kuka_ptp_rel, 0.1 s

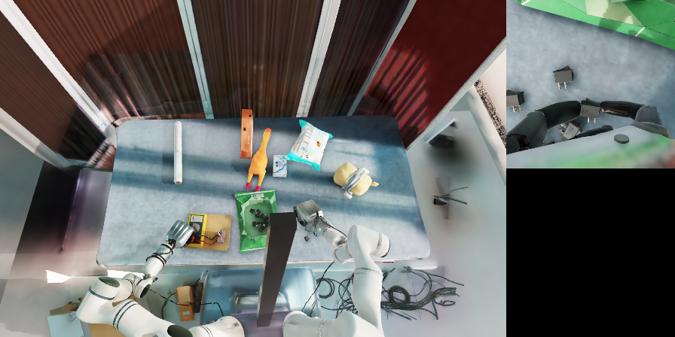R joints 66 -89 -25 -78 -46 56 5, 441 -189 20, -12 30 -95, 93 37 0, 19, tips 5 97 110, -8 117 141, -16 79 91, -33 80 78, -49 78 65. L joints -31 -78 5 -78 89 53 7, 376 281 40, -2 -28 -96, 92 -39 9, 0, tips -13 100 107, 5 104 142, 11 79 90, 26 80 78, 42 87 67. Camera 51 23 1303, 45 -2 -89, -5 -100 -1

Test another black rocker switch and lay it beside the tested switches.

R: PTP_REL {A1 -0.13, A2 -0.17, A3 -0.02, A4 0.19, A5 -0.03, A6 -0.04, A7 0.02}
R: GRIP(0.0)
